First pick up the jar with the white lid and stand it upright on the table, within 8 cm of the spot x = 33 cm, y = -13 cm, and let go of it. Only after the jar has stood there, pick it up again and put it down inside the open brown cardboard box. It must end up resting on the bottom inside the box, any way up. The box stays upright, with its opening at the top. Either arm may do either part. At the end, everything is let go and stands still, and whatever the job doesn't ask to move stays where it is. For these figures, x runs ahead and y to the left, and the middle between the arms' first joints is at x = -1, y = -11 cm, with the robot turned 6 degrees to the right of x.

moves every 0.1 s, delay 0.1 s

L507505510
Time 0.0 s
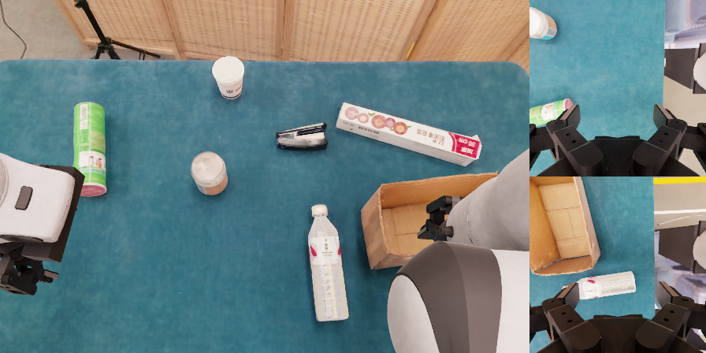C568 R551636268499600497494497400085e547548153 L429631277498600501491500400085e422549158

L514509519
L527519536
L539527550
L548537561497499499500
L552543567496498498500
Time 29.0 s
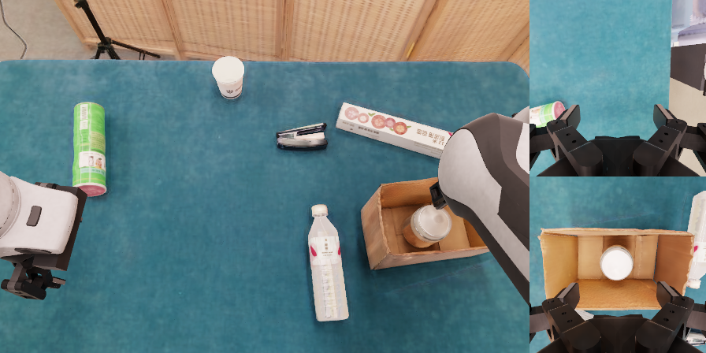C568 R577652299499600500401499486085e549540194 L424646276500600500492500400085e420547162

hold
hold
hold
hold
hold
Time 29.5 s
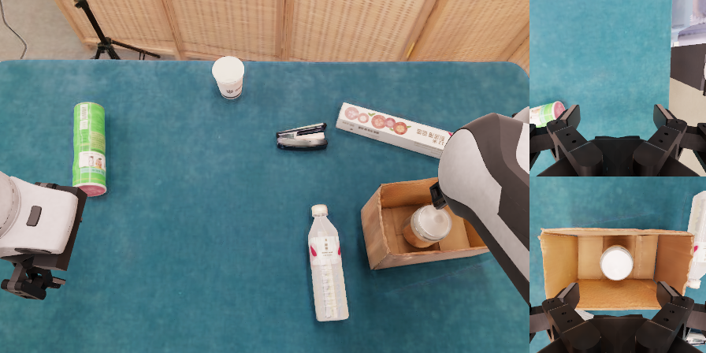C568 R577652299499600500401499486085e549540194 L424646276500600500492500400085e420547162

hold
hold
hold
hold
hold
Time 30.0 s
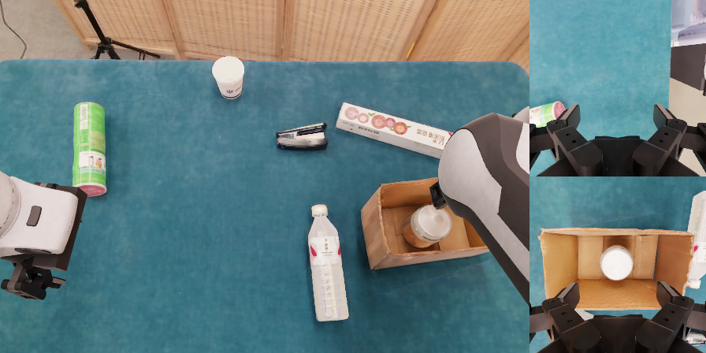C568 R577652299499600500401499486085e549540194 L424646276500600500492500400085e420547162

done
